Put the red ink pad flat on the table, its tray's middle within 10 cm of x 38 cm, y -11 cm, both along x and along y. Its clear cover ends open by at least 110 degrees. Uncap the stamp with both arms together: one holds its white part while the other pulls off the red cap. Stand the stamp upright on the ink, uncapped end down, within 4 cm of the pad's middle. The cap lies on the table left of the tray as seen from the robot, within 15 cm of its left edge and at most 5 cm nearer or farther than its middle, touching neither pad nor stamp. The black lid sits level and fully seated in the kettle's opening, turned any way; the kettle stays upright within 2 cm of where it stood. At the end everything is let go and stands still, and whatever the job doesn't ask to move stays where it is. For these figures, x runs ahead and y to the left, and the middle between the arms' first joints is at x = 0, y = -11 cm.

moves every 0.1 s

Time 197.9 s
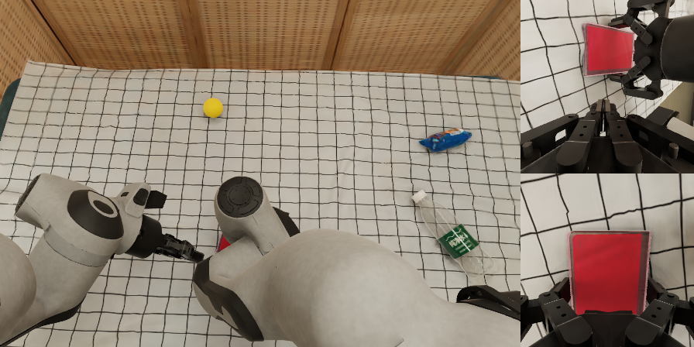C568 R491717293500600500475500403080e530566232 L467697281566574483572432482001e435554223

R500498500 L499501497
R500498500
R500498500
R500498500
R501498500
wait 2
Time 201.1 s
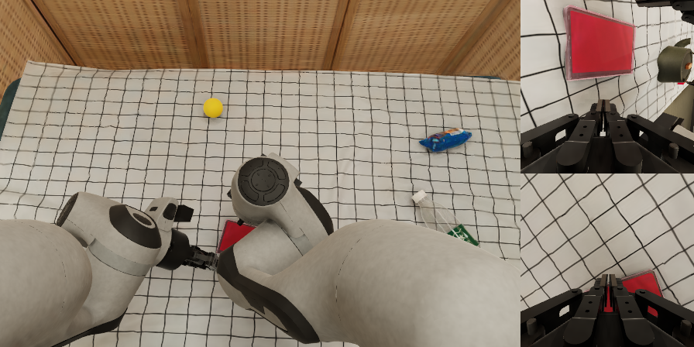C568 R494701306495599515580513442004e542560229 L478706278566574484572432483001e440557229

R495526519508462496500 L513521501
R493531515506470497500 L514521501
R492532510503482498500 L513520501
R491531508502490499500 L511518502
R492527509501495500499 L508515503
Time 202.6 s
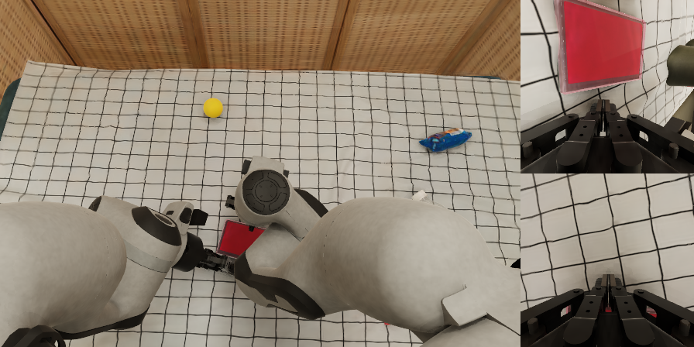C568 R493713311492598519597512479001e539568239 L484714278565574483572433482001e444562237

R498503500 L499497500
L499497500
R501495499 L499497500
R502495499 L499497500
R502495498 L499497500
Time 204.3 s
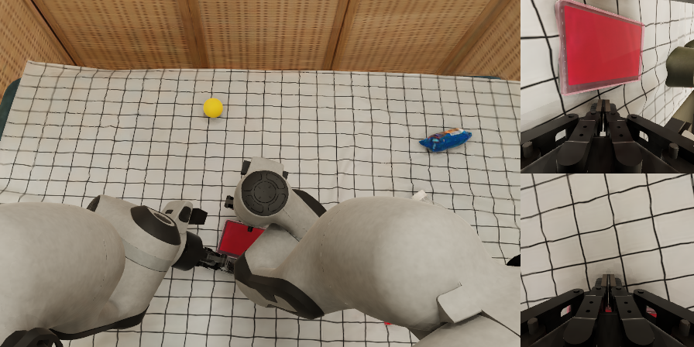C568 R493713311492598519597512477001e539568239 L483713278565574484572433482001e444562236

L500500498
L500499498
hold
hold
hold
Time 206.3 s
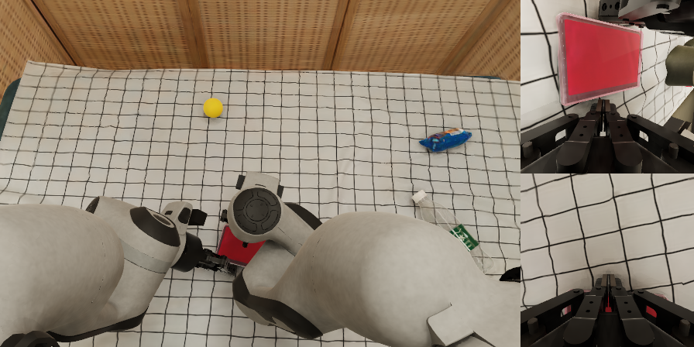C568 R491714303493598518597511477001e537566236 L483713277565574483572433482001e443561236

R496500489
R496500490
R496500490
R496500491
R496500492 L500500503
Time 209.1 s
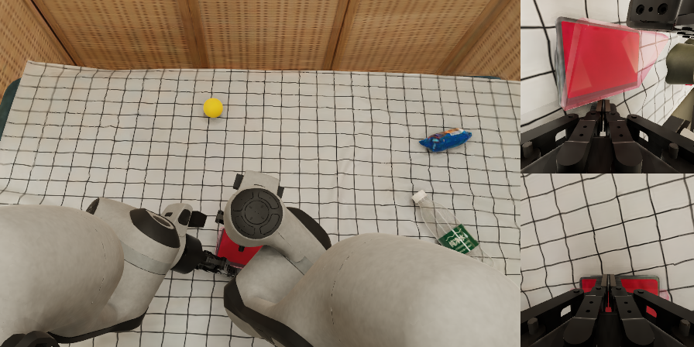C568 R489703299491598517596513475001e542560228 L483713276565574483572432483001e443561236

R500483490491498501499 L500499504
R501486495491498502499 L500499504
R503491504491498502499 L496495503
R505495512490498502499 L491491500
R504502518489498503499 L481481498
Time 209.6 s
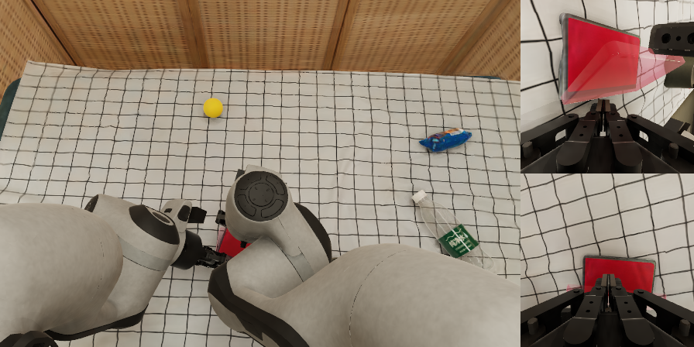C568 R491698296491599508596511475001e545557224 L483712279565574485572433482001e443561235

R502507524488498504499 L471472495
R498507524490499505499 L475474491498501501499
R494512521490499505499 L473470488
R491517517490499506499 L473468484497501500499
R489518513490498506499 L472468482496501500499
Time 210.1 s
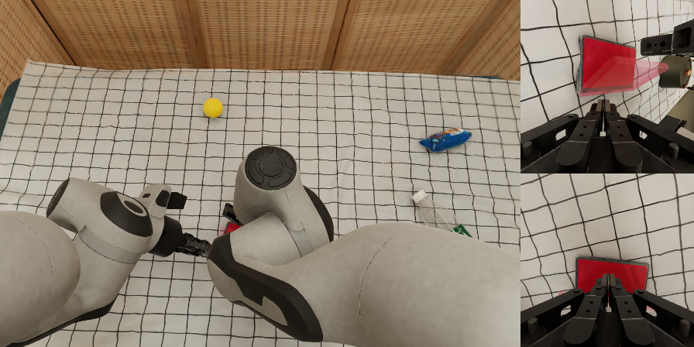C568 R493699298490600500596509474001e546559227 L475703284565575486572434480001e439557229

R488516509491498506499 L470465485496500500499
R487512505492499506499 L469464486496500500499
R488508505494499506499 L476471485496500500499
R487501500497499505499 L482477483496501500499
R488496496499499504499 L486483482496501500499
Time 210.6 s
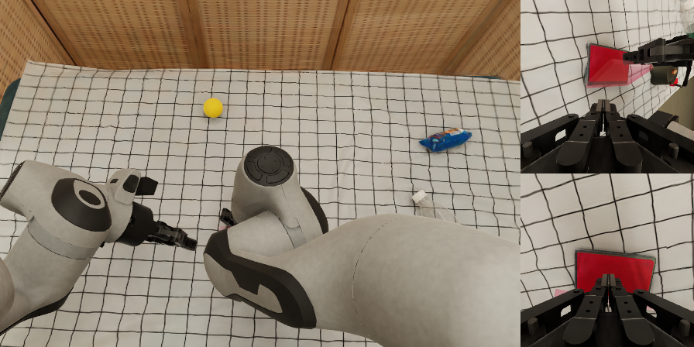C568 R491703295489599494596509475001e546560230 L464690287565575487572434480001e434553218

R488491490501499503499 L492491480495502500499
R489487485503500503499 L496497480495501500499
R490484480505501502499 L498500479495501500499
R491482477507502501499 L499502479495501500499
R492484475507502501499 L500502479495501500499
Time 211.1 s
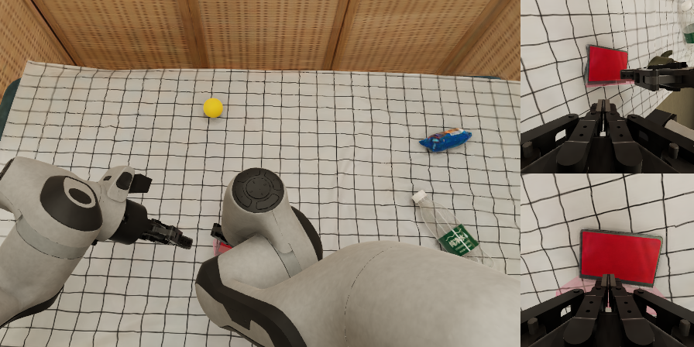C568 R487701287489599497597511477001e545558225 L462688287565575487572434480001e433552216

R492486474507502501499 L500502479495502500499
R493491475505502501499 L499502482496501500499
R493494476503502501499 L499501487
R492499479 L499499493
R492502483 L500498498
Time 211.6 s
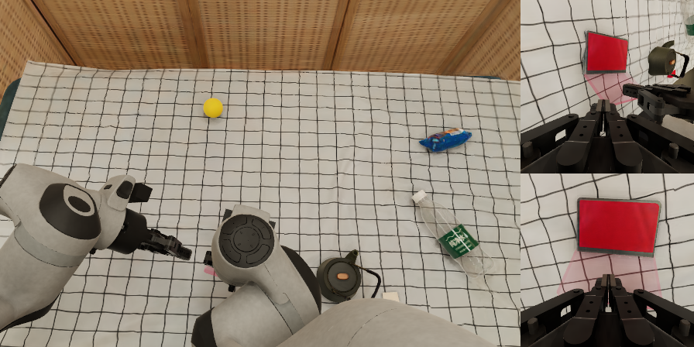C568 R485700275490599502597510476001e544555216 L462689282565574483572433482001e433552215

R493501492
R494496498 L501499502
R494490503
R495484508
R495481510 L500502501
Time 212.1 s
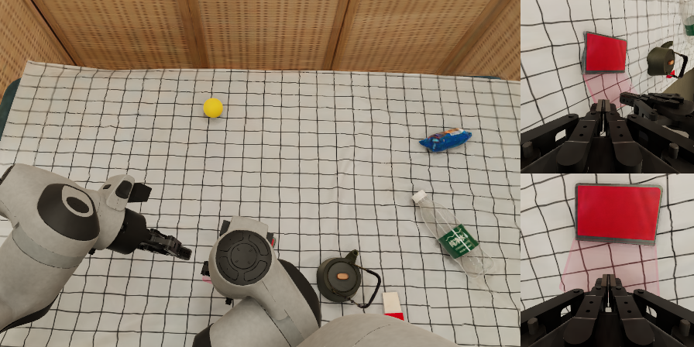C568 R484700271489599502596511476001e543554214 L462688282565574484572433482001e433552214

R497480510 L500502501
R498481510 L500502501
R499483509 L500502501
R499484510 L500502501
R499485510 L500502501
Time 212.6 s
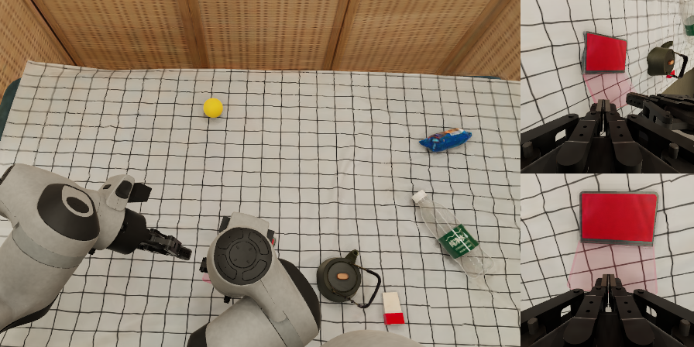C568 R484696272489599504596511474001e544553210 L462688282565574484572433482001e433552214

R498486510 L500502501
R498488509 L500502501
R497490509 L500502501
R497492508 L500502501
R496493508 L500502501
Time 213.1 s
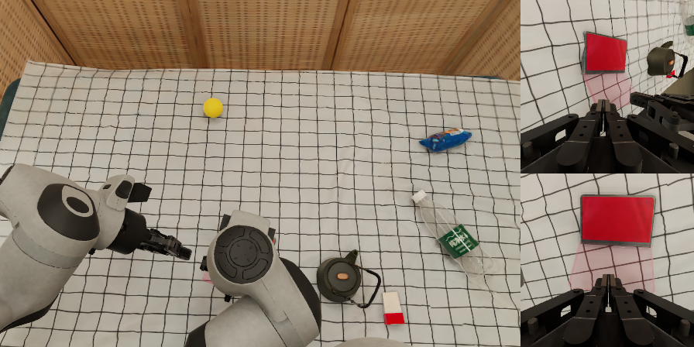C568 R485694272490599504596511474001e545552208 L462688282565574484572433482001e433552214

R496493508 L500502501
R496493508 L500502501
R496494508 L500502501
R496495508
R496497505
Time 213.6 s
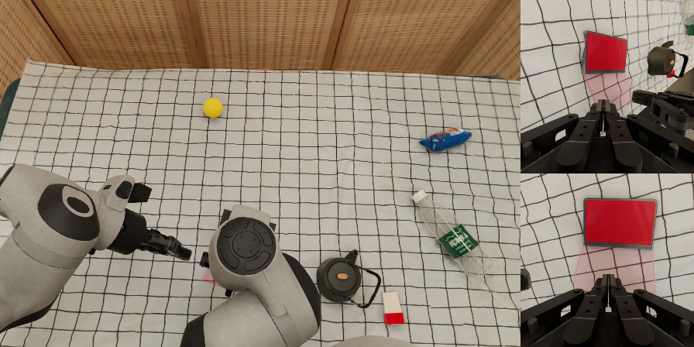C568 R484693274488599503596512475001e545552208 L462688282565574483572433482001e433552214

R497499502
R498501500
R499502499 L500500502
R500502499 L500500502
R500502499 L500500502
R500502499
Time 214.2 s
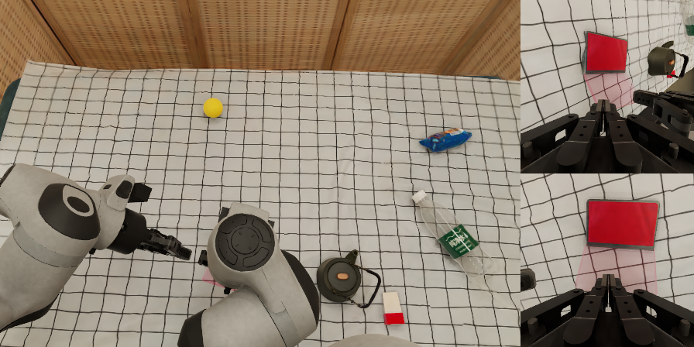C568 R484692274488599503596512475001e545552208 L462689282565574483572433482001e433552215

R500502499
R500502499
R500502499
R500502499
R500502499
R503499500
R506497500
R516491502500499500499
R526485504501498500499
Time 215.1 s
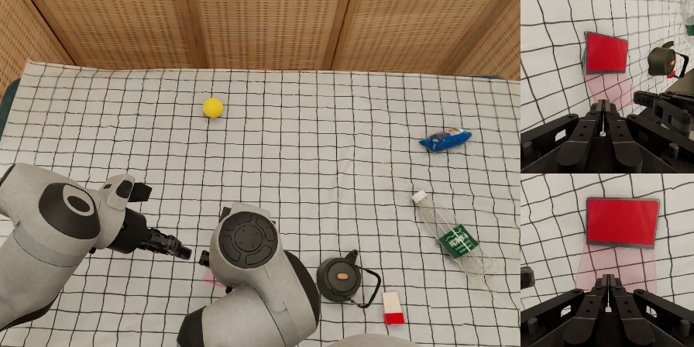C568 R484692274487599501596513476001e545552207 L462689282565574483572433482001e433552215

R543477507502497500499 L503498499
R556470508503497499499 L504497499500500501499
R570466508503497498499 L513494496500499503540
R578464507503497498499 L520490494500498505540
R582466506503497499499 L533486490500497508540
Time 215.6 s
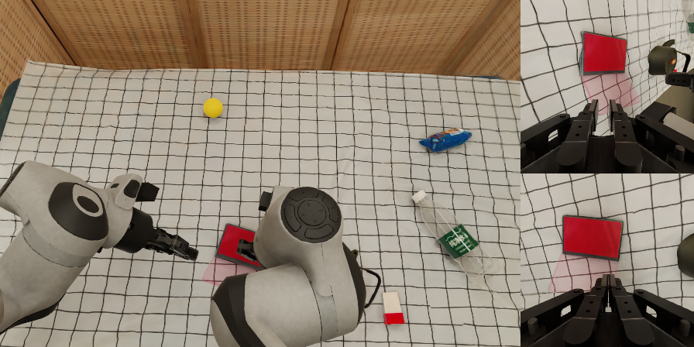C568 R504685279486599499597513481001e550550196 L465689282563576482573435481021e434552214

R583469505503497499499 L544480485500495509540
R583473504503497500499 L557477478501494511533
R582476504503497500499 L564476472502492513521
R582478504503496499499 L569478468502491513509
R582479505502496498499 L569481467502490514500
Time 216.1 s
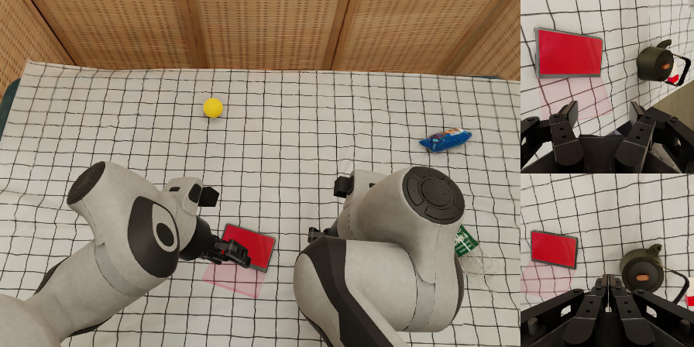C568 R533677283484599500598516485001e555550185 L489684277550585483583447483060e438550205

R582480505502496498499 L567486467503490513500
R581480505501495498499 L565490470503490513500
R581480506501495498499 L564493472503490513500
R581479509501495498499 L563495475502491514500
R581479510501496498499 L565497479502491514500
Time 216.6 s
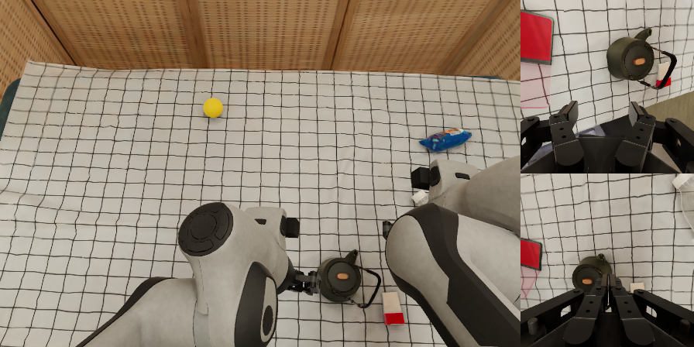C568 R563671285483599501598517491001e558550183 L517682265535593489592464488060e444550199

R581480511500496498499 L568500484502491514500
R581482512500495498499 L571506486502491513500
R582486513499495498499 L573511487501491513500
R584489515498495497499 L574517487501490512500
R585492515497495497499 L575520487501490512500
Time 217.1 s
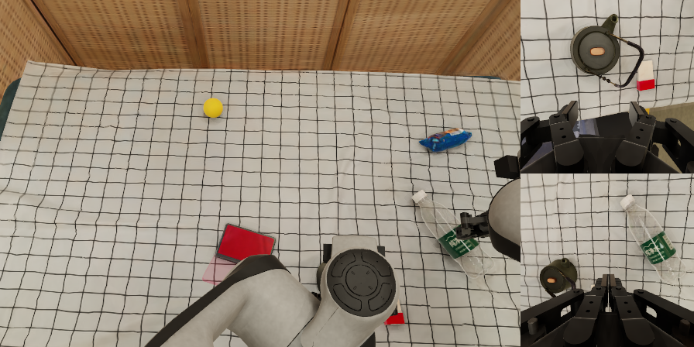C568 R590664288482598504598518497001e562550186 L543682256518598496598482493060e453553207

R582494515496495497499 L572526488501490511500
R579494514496496497499 L567529488500491512500
R569496513496496497499 L555530492500491511500
R561496511496497497499 L546530497501492511500
R546498508496497497499 L532525502501493509500
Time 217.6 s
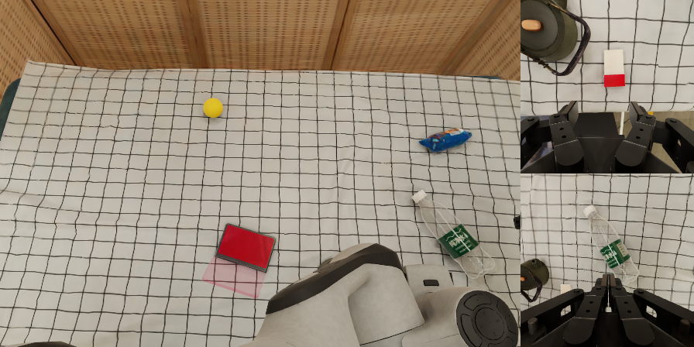C568 R614661292482598503598518501001e567550197 L566693248505600498600495500060e469563222

R535498506496498498499 L522520506502494508500
R523499504497499498499 L512511509502495505500
R515499502497499498499 L505504511502495504500
R511499501 L500498510502496503500
R509499500 L497495510503496502500
